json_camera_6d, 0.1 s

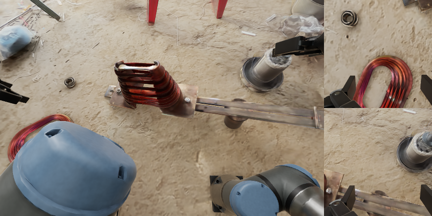R 336 -143 415, 1 -15 99, 100 0 -1, 88. L -502 -51 561, 12 21 97, 82 53 -22, 88. Camera 773, -1 -37 -93
{"right": {"position": [0.336, -0.143, 0.415], "rotation": [-0.003, -0.989, -0.148, 1.000, -0.001, -0.015], "gripper": 0.088}, "left": {"position": [-0.502, -0.051, 0.561], "rotation": [0.557, -0.822, 0.115, 0.822, 0.527, -0.216], "gripper": 0.088}}

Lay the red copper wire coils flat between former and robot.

{"right": {"position": [0.336, -0.143, 0.415], "rotation": [-0.003, -0.989, -0.148, 1.000, -0.001, -0.015], "gripper": 0.088}, "left": {"position": [-0.550, -0.019, 0.607], "rotation": [0.690, -0.708, 0.150, 0.718, 0.644, -0.264], "gripper": 0.088}}
